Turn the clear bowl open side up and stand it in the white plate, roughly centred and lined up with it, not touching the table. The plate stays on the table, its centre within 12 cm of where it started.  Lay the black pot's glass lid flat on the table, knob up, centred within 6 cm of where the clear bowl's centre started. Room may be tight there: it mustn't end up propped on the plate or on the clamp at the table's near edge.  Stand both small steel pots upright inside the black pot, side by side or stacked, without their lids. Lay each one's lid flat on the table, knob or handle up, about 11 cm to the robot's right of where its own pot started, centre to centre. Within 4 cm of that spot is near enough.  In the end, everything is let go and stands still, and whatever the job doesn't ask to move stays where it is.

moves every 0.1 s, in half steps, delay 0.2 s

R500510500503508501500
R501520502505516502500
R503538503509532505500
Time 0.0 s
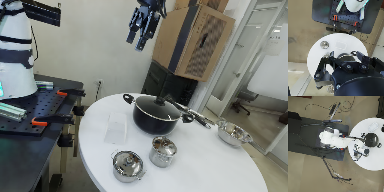C522 R495512365486599505461490591088e391404354

R508554503514542508500
R509564501514550509500
R511570500514554509500
R511570500514556509500
R512568502514556509500
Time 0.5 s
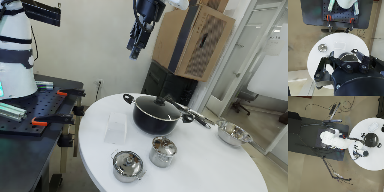C522 R494519366484598514480483597088e396404354

R512568502515556511500
R512566502513556512500
R511568500514556514500
R511568500514554514500
R510568498513554516500
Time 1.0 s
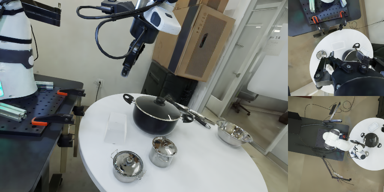C522 R495531367485594530515473595088e406403355

R512568497514552518500
R512570497513552523500
R514570497513552523500
R517570495514550525500
R519570495513550527500
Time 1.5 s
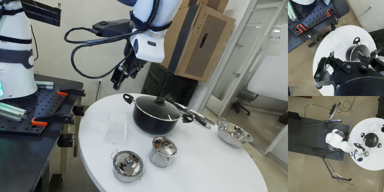C522 R495543368487589544548467581088e418404356

R521570494514548529500
R520570496514546531500
R519568499516544535500
R519568499518544536500
R519568499518544536500
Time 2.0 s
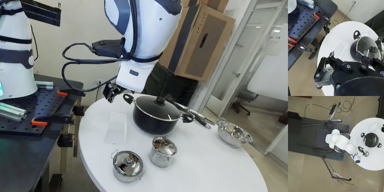C522 R495556368488583555574471560088e435408357

R521568498518544536500
R520568501519544538500
R520568503519544538500
R521566505518538534500
R521560509515534528500
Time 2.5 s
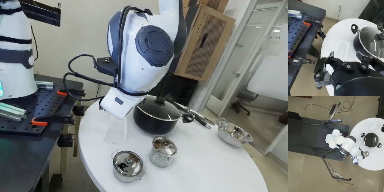C522 R496568368488574566592484535088e452417357

R519550510514528525500
R517536511512520519500
R518524512509514512500
R518518514507510508500
R517514517507510506500
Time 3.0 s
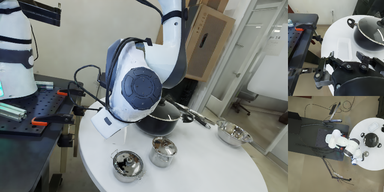C522 R496578369489567573598497518088e463426356

R515512516507508506500
R512514515506508504500
R512514515506508504500
R511510513505506502500
R512506508505506502500
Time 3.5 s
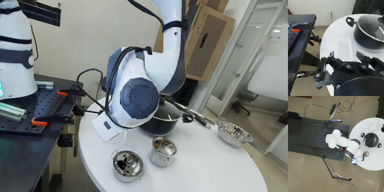C522 R497581371489566574599499515088e466429356

R513502506504504500500
R514498503504504500500
R512498504504504500500
R512498504504504500500
R510498503504504500500
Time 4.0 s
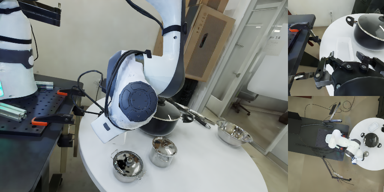C522 R497582371489566575599500514088e467430356

R505498502
R503500501
hold
hold
hold
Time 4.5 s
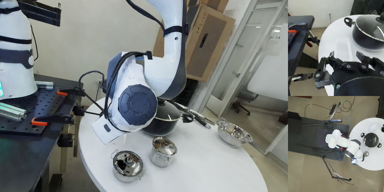C522 R498582372491564576599500512088e468431355

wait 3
R502508510
R504516520
R502524527
R499532526
R498538522
R496540517
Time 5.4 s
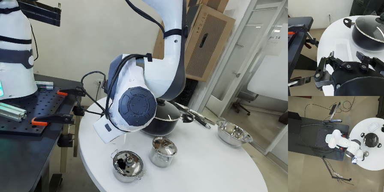C522 R499583375491563577599500511088e469432355

R495542515495498498500
R495542515495498498500
R495540515494496496500
R494540513494496496500
R496530506494494496500
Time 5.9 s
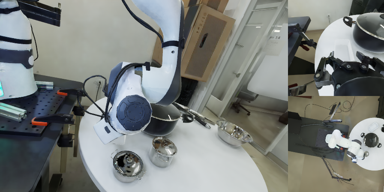C522 R499588380491562578600502509088e472436356

R496522501494494496500
R499516496493494494500
R500512494493496494500
R498512494493496494500
R496512495493496494500
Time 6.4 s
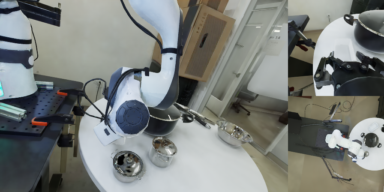C522 R498591382491561578600502510088e474438356

R495508498494496496460
R495506498495496498460
R496502500497498499460
R495500498498500501460
R495500498498500501460
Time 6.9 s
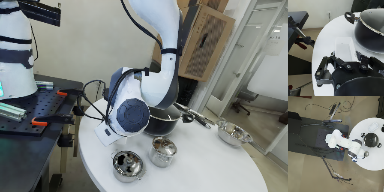C522 R499592381491563577599500511079e474438357

R495500498498500501460
R495500498
R495500498
R495500498
R495500498
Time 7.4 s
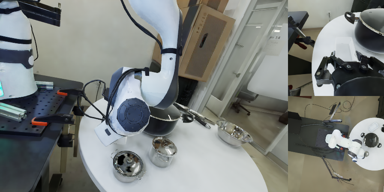C522 R499592381491564577599500511079e474438358

R495500498
R497500497
R497500497
hold
R499486498
R499470498
R499452498
R503434501
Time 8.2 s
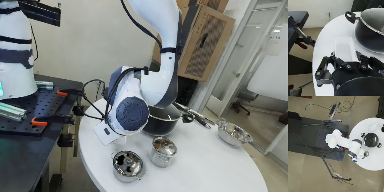C522 R498592381491564576599500511079e473437358

R507426506
R509424507
R509438507
R507452508
R507466508
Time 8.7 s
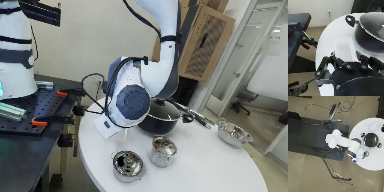C522 R497586380491566575599499512079e469432358

R507474506504500505490
R507476506504500505490
R509476505
R511478506
R509482507
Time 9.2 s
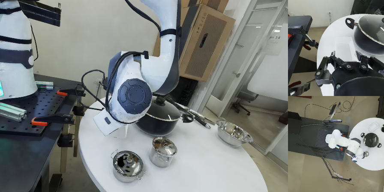C522 R497584380491566575599500512079e467430358

R507488506
R503494503
hold
hold
R501504497
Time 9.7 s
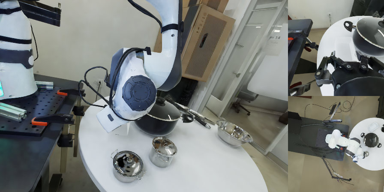C522 R498581381490565576599501512079e466428358

R501504497
R501504497
R502504499
R502504499
R502504499
R502504499
R499504498
R500480500501498497490
R499454503502496495490
R501426508503484486490
R501402514504472477490
R499394520505464468490
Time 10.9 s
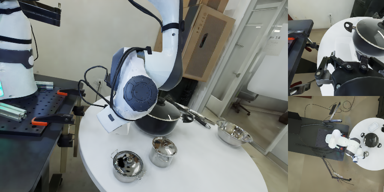C522 R498579381489564576599500514079e465427358

R497396525505460464490
R489406528507458463490
R486414531507456463490
R485418532506456461490
R485422532506456461490
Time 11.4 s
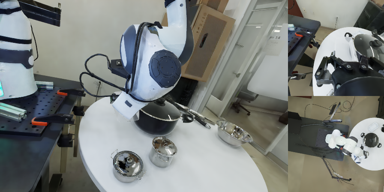C522 R500563383483563576592483535079e455419358

R485422534506456461490
R488424535506454461490
R489426537506454461490
R489430537508454460490
R489434539509454462490
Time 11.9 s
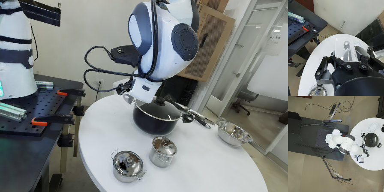C522 R500551387475564572573463557079e446413359

R489438539509454462490
R492442540509454462490
R495444541511454461490
R497448542511454463490
R500452543511454463490
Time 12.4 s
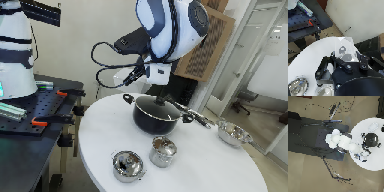C522 R499541392469567568545447572079e438409360

R500458545513452463490
R501464547513452463490
R500470549514452464490
R501476551514452464490
R502482555515450466490
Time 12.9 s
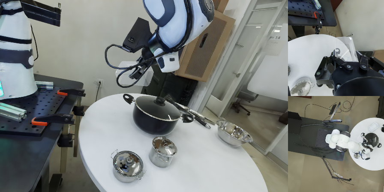C522 R499534399465569563512436576079e434407361

R503488557517450466490
R503498561517450467490
R506508564517450467490
R507522566518450469490
R510534569518450469490
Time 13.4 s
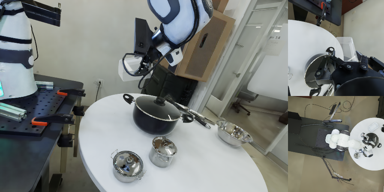C522 R499532407460570559478430568079e434408364

R515542571518450469490
R518548573518450469490
R520548574521450470490
R521548576521450470490
R521548576521450470490
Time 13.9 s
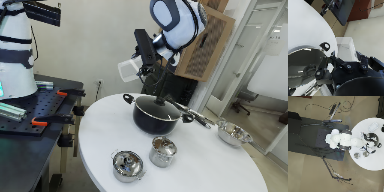C522 R499536418454571553449430549079e440410368

R521548576521450472490
R519546576523450472490
R519546576523450472490
R519546576526450473490
R519546576526450473490
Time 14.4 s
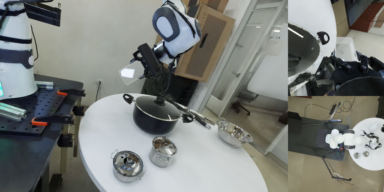C522 R500543430448571548429433521079e448415373

R520546578527450475490
R520548578527450475490
R519548581527450476490
R519548581527450476490
R517546581530452478490
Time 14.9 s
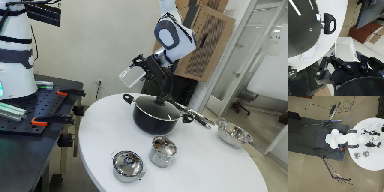C522 R501550441443571542419442489079e456422378

R518546583530452478490
R518544583530450478490
R518544583531450479490
R516542584531450479490
R514540585531450481490
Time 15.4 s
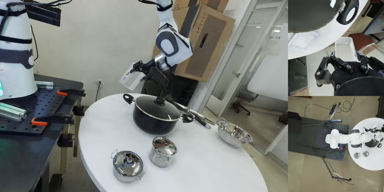C522 R502557452439571536422455457079e464431383

R511538584532450483490
R511536584535450484490
R509534584535448486490
R509534584535448486490
R509534584534448489490
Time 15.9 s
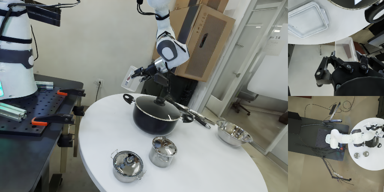C522 R504564464437572529435472429079e470441389

R509532584535450491490
R509544583533454491490
R508552574531458492490
R505546562526468494490
R505544550520478496490
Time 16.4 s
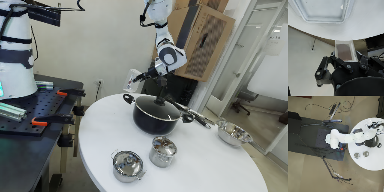C522 R505570474434572522458489410079e474454394

R503538540514486497490
R502532533512490497490
R500526532510490498490
R497520531510492498490
R495518532510492498490
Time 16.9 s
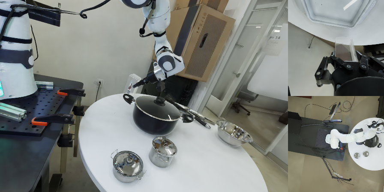C522 R506579478433571520467495406079e476464397

R495516530510494498490
R494516528507494497490
R494516528507494497490
R496510529507494497490
R496506529507494497490
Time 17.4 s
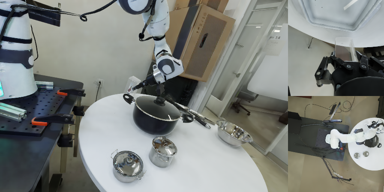C522 R506583478432571520467496406079e477468398

R496502529507494497490
R494498528507494497490
R493496526507494497490
R493496526507494497490
R494496524507496497490
